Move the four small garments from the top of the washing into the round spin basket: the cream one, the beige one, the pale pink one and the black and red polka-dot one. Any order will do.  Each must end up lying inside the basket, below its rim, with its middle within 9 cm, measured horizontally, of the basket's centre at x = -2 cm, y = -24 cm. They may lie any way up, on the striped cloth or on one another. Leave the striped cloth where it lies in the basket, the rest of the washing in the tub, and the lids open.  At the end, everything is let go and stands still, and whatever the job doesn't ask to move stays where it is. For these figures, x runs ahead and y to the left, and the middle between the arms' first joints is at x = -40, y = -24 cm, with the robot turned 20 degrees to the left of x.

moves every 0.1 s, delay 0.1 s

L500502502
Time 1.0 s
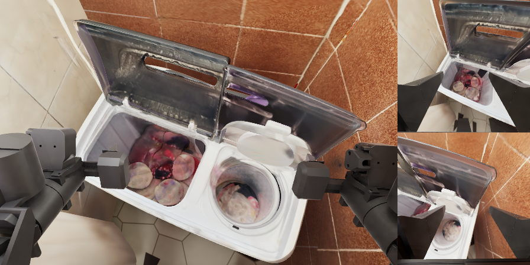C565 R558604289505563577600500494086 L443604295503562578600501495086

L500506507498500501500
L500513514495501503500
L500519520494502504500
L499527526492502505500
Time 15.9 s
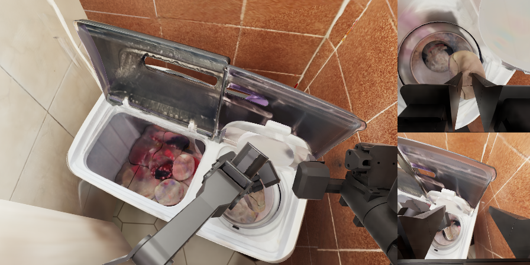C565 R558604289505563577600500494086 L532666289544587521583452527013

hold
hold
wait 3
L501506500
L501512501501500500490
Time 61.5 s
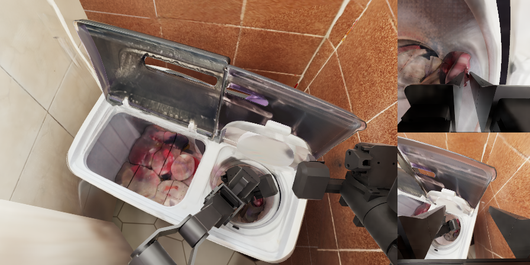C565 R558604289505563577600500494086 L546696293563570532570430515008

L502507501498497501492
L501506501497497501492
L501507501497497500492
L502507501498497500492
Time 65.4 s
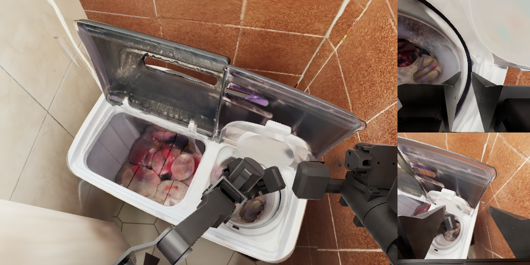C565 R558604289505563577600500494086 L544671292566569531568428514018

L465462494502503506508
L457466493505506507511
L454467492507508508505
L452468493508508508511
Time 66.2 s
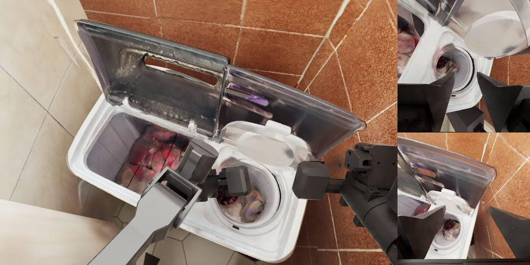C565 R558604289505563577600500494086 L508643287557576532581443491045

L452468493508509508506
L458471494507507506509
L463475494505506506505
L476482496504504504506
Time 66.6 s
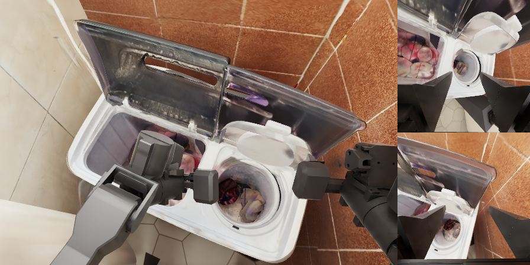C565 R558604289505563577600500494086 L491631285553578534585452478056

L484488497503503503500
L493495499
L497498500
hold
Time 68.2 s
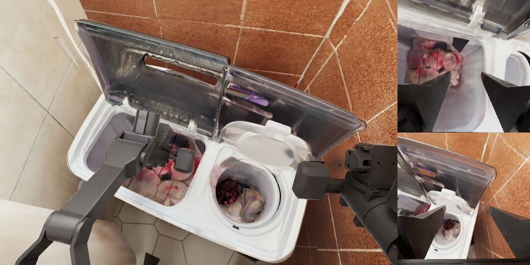C565 R558604289505563577600500494086 L473676314533590528592477467057

L468586515497506510500
L469583507496506509500
L470576501497505508500
L473567495497505507500
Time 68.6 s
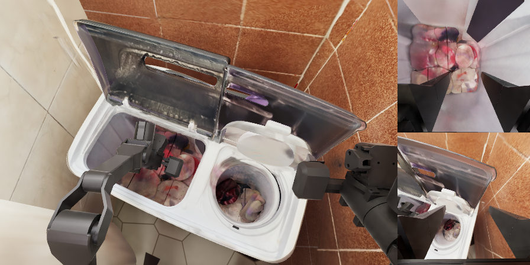C565 R558604289505563577600500494086 L462706318524594522591486461057

L478554493497504505500
L484540494498503504500
L491523496
L497509498
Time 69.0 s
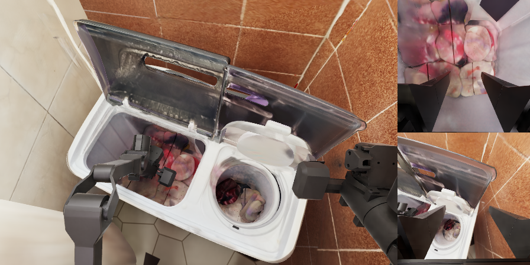C565 R558604289505563577600500494086 L454726315518597518590491457057

L499502499
hold
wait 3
L503504504501500500500
L506508508503499500500
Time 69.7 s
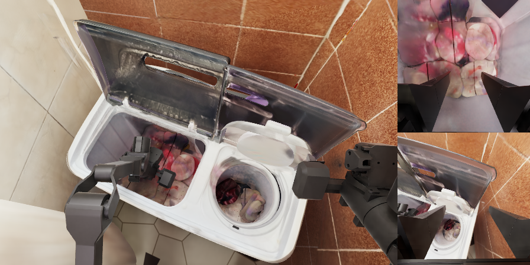C565 R558604289505563577600500494086 L454727315518597518590491457057

L507509510504499500500
L506508509504499500500
L506508510504499500500
L506509510504499500500
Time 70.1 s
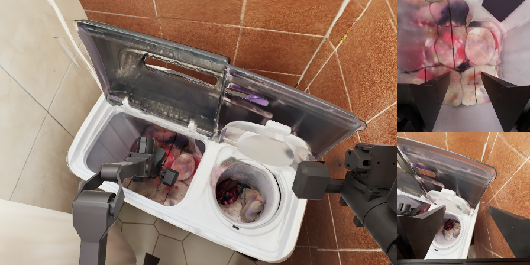C565 R558604289505563577600500494086 L456730318518596523590493457057

L506510510504499500500
L506508510503499500500
L507508510503499500500
L507509510504499500500
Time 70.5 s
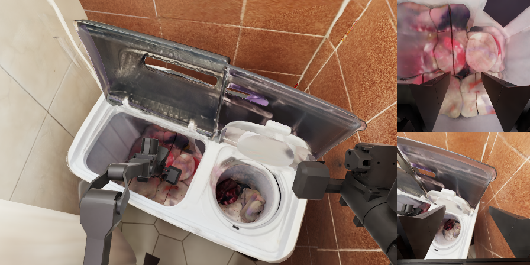C565 R558604289505563577600500494086 L459734322518594528591495458057

L507509510505499500500
L506508509504499500500
L505508510504499500500
L506509510504499500500
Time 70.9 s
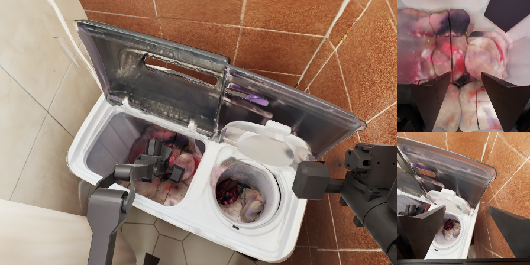C565 R558604289505563577600500494086 L461738326518592534591497459057

L507509511504498500500
L507508509503499500500
L506507509503499500500
L505507508503499500500
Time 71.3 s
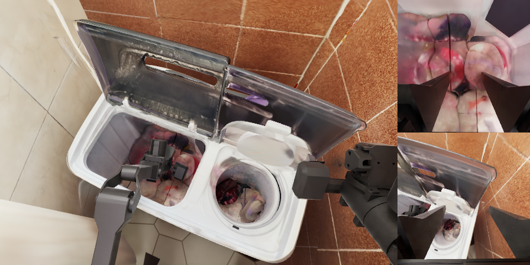C565 R558604289505563577600500494086 L464741329517591538592499460057

L504507507503499500500
L504506507503499500500
L504505507
L504504506502500500500
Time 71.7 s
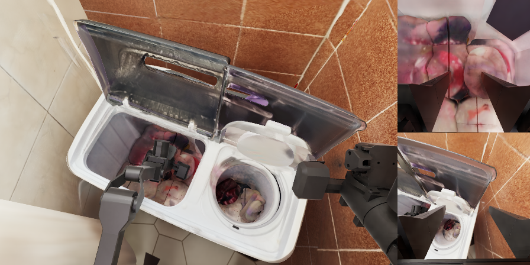C565 R558604289505563577600500494086 L465744332517589541592501461057

L503502503
L501503502
L501504502
L501505502
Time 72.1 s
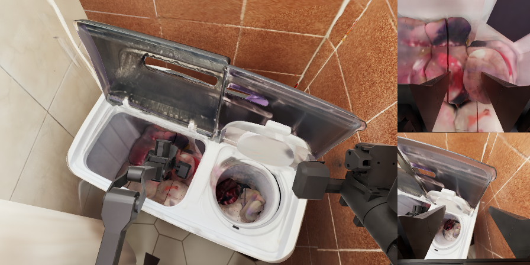C565 R558604289505563577600500494086 L466745333517589543592501461057

L501505501
L500505501
L500505501
L500506501
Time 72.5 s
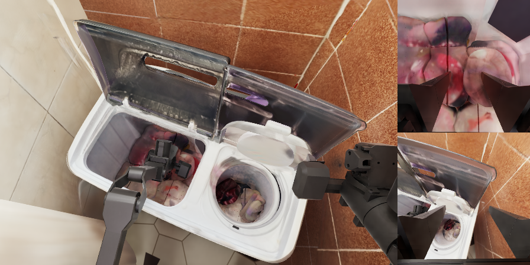C565 R558604289505563577600500494086 L466747334517589543592501461057

L501506500
L500506500
L500505500
L500506500
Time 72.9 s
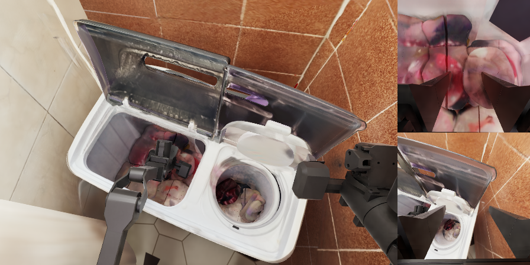C565 R558604289505563577600500494086 L466748334517589543592501461057

L500506500
L500506499
L500505499500499500460
L500504498500499500460
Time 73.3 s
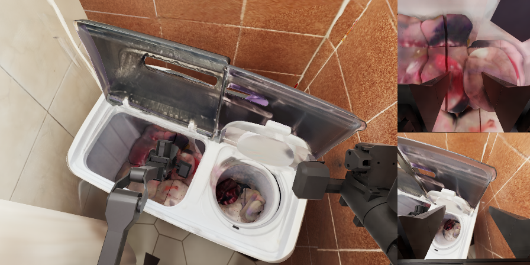C565 R558604289505563577600500494086 L467750335517588544592501461044

L499503498500500500460
L497503498499500501477
L497503498499500501481
L498502498499500500481
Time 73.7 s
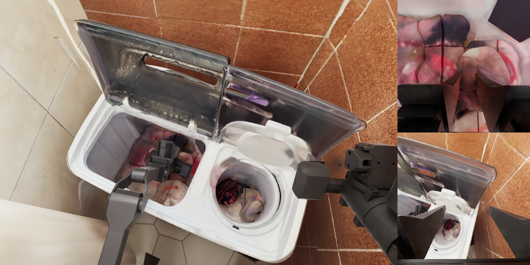C565 R558604289505563577600500494086 L468750335518588544592501461019

L497502498500499500481
L498503498
L498502499
L499502499
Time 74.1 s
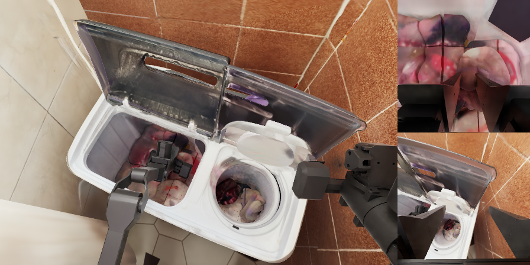C565 R558604289505563577600500494086 L468750335518588544592500461019

L499502498
L499502499
L498502499
L498501499
L499502498
L498503498
L498502499
L498496498
L498490499
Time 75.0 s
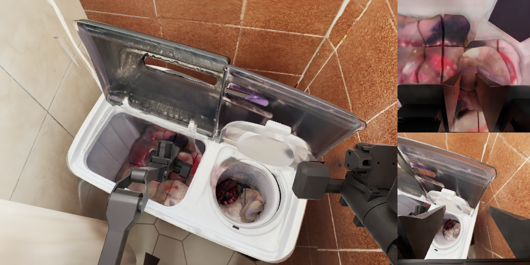C565 R558604289505563577600500494086 L468750334518588544592501461019

L497483497
L498477496499500500490
L496471492498501499485
L496468490498501499485
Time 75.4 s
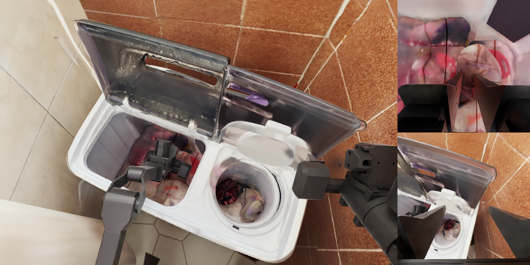C565 R558604289505563577600500494086 L466742332517589542593500462015

L495466485497501498485
L495464484498501498490
L495461482497502498490
L494459481497502498490
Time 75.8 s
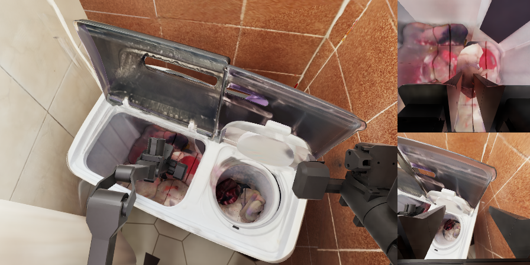C565 R558604289505563577600500494086 L463728325519591538592497461015

L494454479496502497490
L493451478496502497490
L495449477496501497490
L498449478497500497490
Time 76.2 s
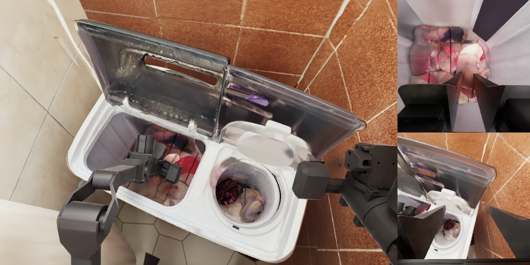C565 R558604289505563577600500494086 L460712318523592533591492460015

L504448481498499496490
L508447483498498496490
L513447484498496495490
L515446486499495495490
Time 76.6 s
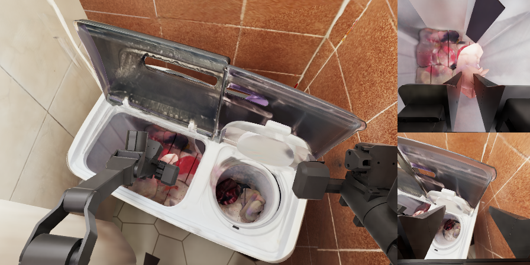C565 R558604289505563577600500494086 L462689310526592530592486463015

L517445486499495495490
L517446486499495495490
L516446486499495495490
L516446487499495495490
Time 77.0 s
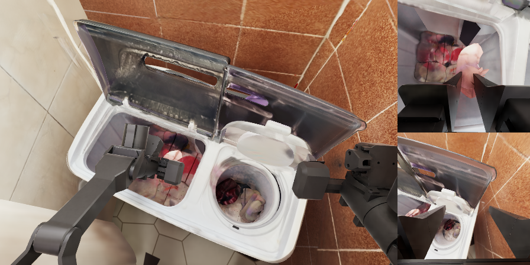C565 R558604289505563577600500494086 L469668304530590530593479471015

L518446486499495495490
L518446486500495494490
L522450482499495494490
L526454480499494494490
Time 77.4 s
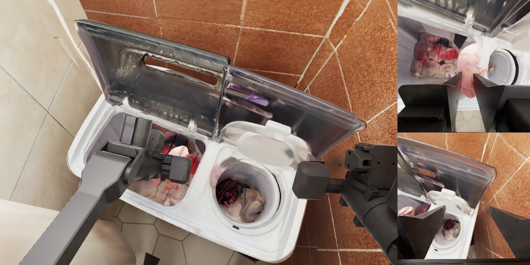C565 R558604289505563577600500494086 L475650299533589531594473477015

L532459477499493493490
L534463475499493493490
L532469476499494493490
L528473479499494494490
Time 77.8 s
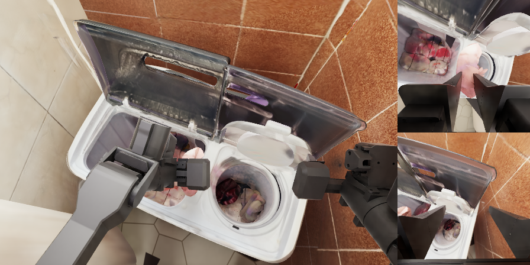C565 R558604289505563577600500494086 L487635290538587533593465486015

L519481485499496496490
L513487490500497497490
L506494496
L502496499
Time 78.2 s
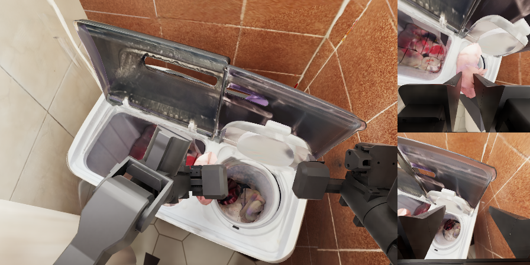C565 R558604289505563577600500494086 L494628284540585534591460492015

L501498500
L502498499
L501497500
L501498500
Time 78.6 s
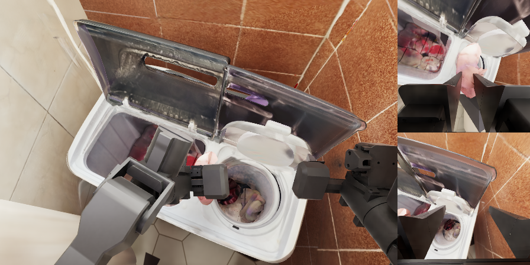C565 R558604289505563577600500494086 L495628284540585534591460493015

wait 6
L505505502498500500490
L519516508496497498490
L537534515492493496490
L552550516489490494490
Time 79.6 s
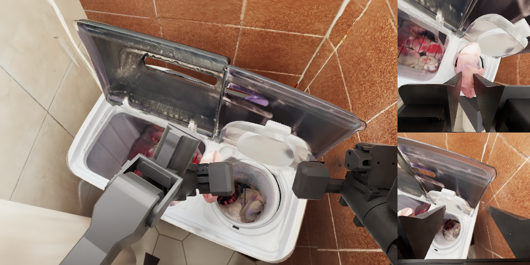C565 R558604289505563577600500494086 L502634287541585532590457498015

L560561513487489494490
L560567507487489494490
L554565500488489495490
L542555494490491497490
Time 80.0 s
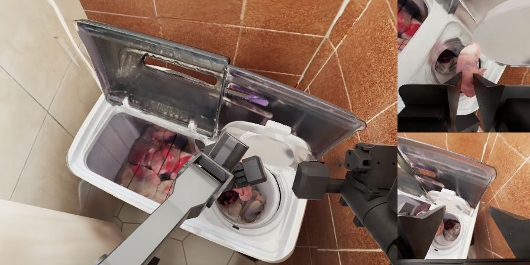C565 R558604289505563577600500494086 L525660290544587523585452519015

L525535495494494498490
L510515498498498499490
L502502501
hold
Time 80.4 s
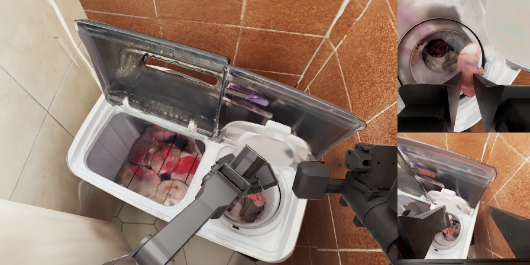C565 R558604289505563577600500494086 L532669288544587521583452526015

hold
hold
hold
L501506501
L503511501
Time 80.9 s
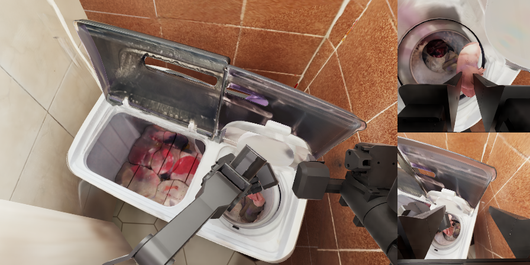C565 R558604289505563577600500494086 L532669289544587521583451526015

L503516501501501501490
L503516501
L503515501
L503511501
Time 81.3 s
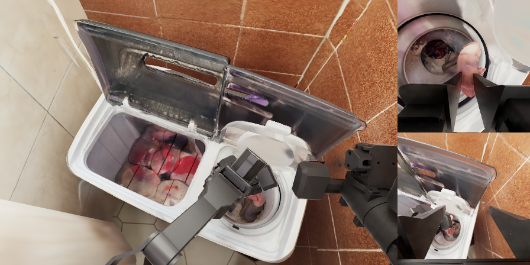C565 R558604289505563577600500494086 L533675289544587521584452525015

L506510501501502500490
L509509501502504501490
L512509501502504501490
L512509501502504501490
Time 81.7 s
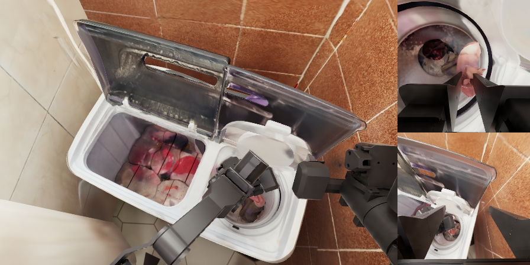C565 R558604289505563577600500494086 L536679289544587521585452520015

L510508501502503501490
L511506501505505497490
L513504501508506493490
L513504500509506493490
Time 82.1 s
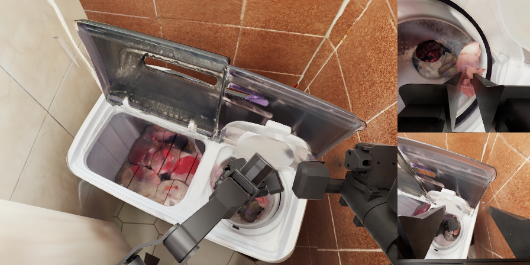C565 R558604289505563577600500494086 L541682290548584524585448512014

L512504502508504492490
L514503506509503490490
L514501507509502489490
L509503506505499491490
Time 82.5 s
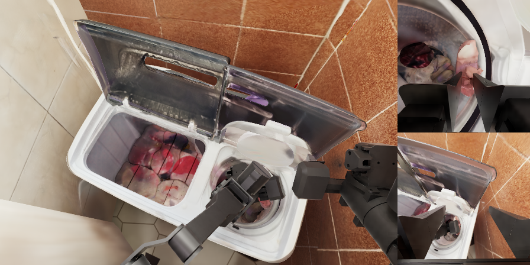C565 R558604289505563577600500494086 L544686289557577528580440503014

L504504507501498491490
L503506508500497490490
L501507508499497490490
L501507506499497492490
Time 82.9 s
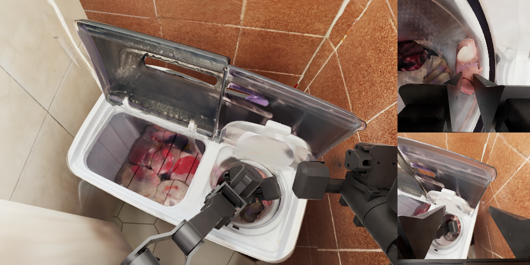C565 R558604289505563577600500494086 L545690291565570530572430506014

L500510504498496497490
L501512504498496500490
L503513504497495501490
L502514504496495502490
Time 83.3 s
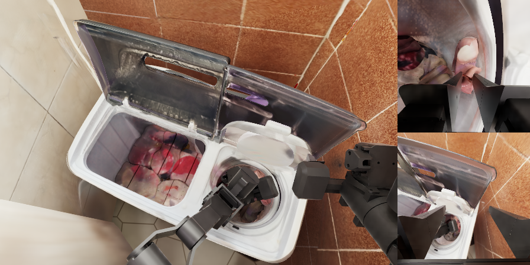C565 R558604289505563577600500494086 L546695291565570530570429511014

L502512504496495502490
L502508503498496501490
L502509503498496500490
L502509503498495499490
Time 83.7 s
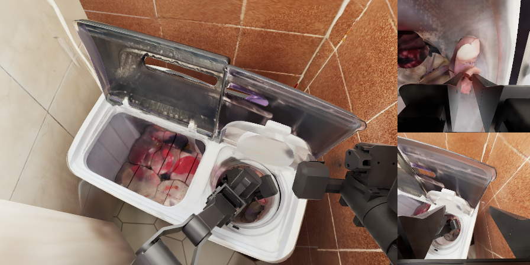C565 R558604289505563577600500494086 L546699292562572531571432519014

L502509502497495499490
L503508503497496499490
L503507502498497500490
L502506502498496500490
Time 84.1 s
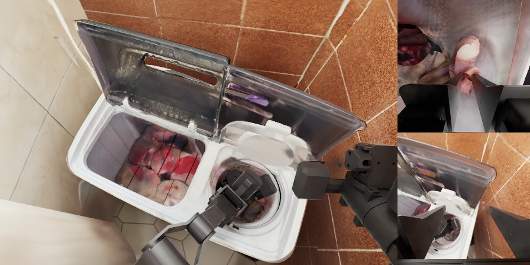C565 R558604289505563577600500494086 L546703292560574531569433526014

L502505502498496499490
L502505502498497499490
L502504502
L502503502499498499490
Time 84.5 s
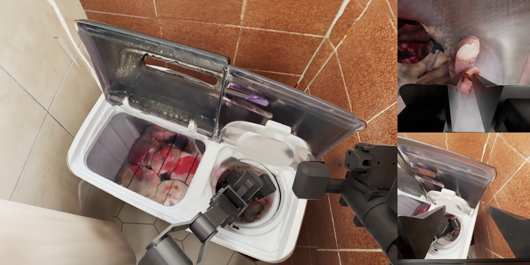C565 R558604289505563577600500494086 L547706293559574532568433530014

L501503502499497498490
L500504502498497497490
L500505502498498497490
L500505502498497498490
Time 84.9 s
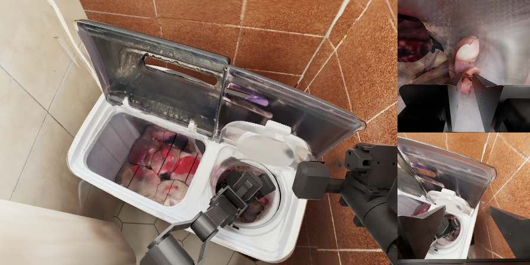C565 R558604289505563577600500494086 L547707293560573532565432535014

L500504502498497498490
L500504502498497498490
L500504502498498498490
L500504502498498498490
